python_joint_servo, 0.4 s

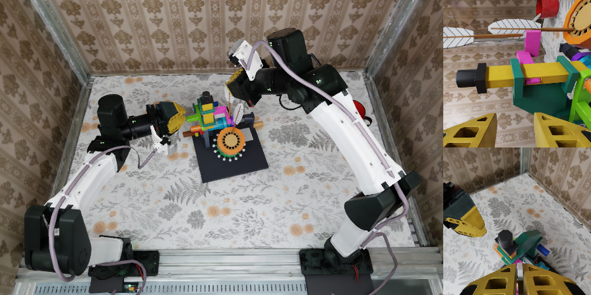R joints 30 96 114 -52 -24 -15, 349 -10 388, 43 74 -52, 86 -50 -1, 3. L joints -10 75 49 11 57 104, 339 123 278, 41 -90 -15, -6 14 -99, 26. Camera -161 0 965, 50 2 -87, 0 -100 -2
right.servo_j([0.516, 1.679, 1.993, -0.912, -0.417, -0.264])
right.gripper.move(0.003)
left.servo_j([-0.169, 1.312, 0.855, 0.188, 1.002, 1.816])
left.gripper.move(0.026)

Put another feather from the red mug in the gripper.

right.servo_j([0.516, 1.672, 1.970, -0.899, -0.417, -0.265])
right.gripper.move(0.000)
